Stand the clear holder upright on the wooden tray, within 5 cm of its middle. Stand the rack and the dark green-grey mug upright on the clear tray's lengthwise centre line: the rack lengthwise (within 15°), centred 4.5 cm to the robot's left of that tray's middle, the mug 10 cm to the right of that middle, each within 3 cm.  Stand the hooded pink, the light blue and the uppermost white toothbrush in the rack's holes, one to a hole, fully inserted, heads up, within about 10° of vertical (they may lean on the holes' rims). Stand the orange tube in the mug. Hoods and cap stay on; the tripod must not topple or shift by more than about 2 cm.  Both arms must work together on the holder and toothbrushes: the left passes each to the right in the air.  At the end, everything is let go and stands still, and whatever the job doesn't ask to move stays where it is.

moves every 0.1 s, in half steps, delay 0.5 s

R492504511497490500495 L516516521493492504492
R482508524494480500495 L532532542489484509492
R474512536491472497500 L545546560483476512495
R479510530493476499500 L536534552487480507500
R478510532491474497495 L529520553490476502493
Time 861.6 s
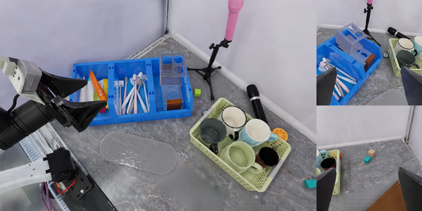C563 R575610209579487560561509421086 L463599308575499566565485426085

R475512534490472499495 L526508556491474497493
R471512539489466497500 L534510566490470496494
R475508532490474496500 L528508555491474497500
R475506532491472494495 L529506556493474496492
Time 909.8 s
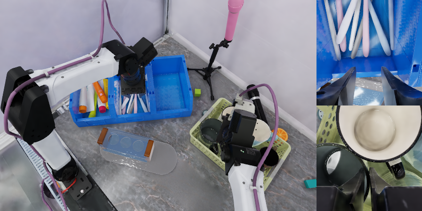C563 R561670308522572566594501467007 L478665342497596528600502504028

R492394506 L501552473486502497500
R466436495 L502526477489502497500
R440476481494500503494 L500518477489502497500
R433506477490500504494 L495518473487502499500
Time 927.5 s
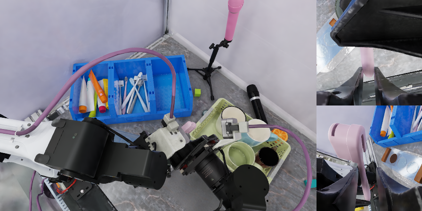C563 R506616284442508581554579530026 L495631272546584529550502414013

R500500500500500500474
R500500500500500500483
R500500500500500500495
R500500500500500500495
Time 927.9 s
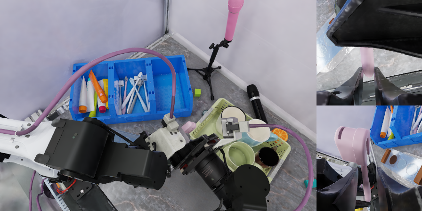C563 R506616284442508581554578531026 L495631271546584529550502414013

R500500500500500500495
L500500500500500500514
L500500500500500500511
L500500500500500500510
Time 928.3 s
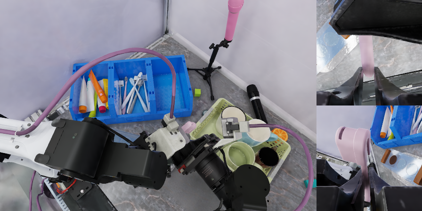C563 R506616284442507581554578531006 L495631271546584529550502414013

hold
hold
hold
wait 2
L486474495
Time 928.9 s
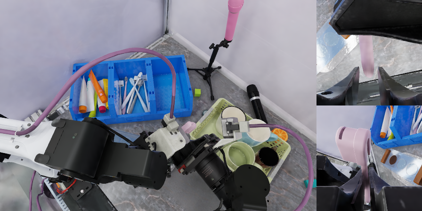C563 R506616284442507581554578531006 L495631271546584529550502414023

L474450489
L471440519500488494500
L477440553500474489500
L479458574501468490500
L485466591503462489500
L493466593504462484500
L496466593504462484500
R496504499507502490495 L497466598505462483500
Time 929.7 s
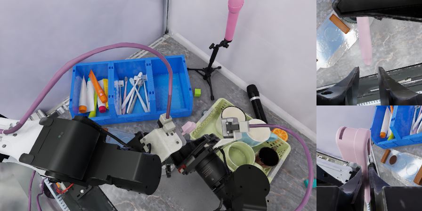C563 R506616284442507581554578531006 L491625271546584528551501414023

R493508499511504480495 L502466599505462480500
R489510497515506473495 L506466595507464479500
R489512495516506466495 L506472597507464479500
R489514492519508463495 L506478597508464477500
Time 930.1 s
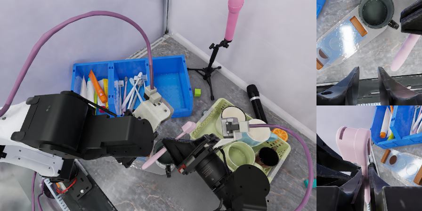C563 R506616284442507581554578531006 L488623285542583536566499425023

R493514487516510466495 L506484589508468480500
R487518487515510464495 L504500588507468481500
R483522489515510462495 L502510588507466481500
R483524492515510464495 L503514583507468481500
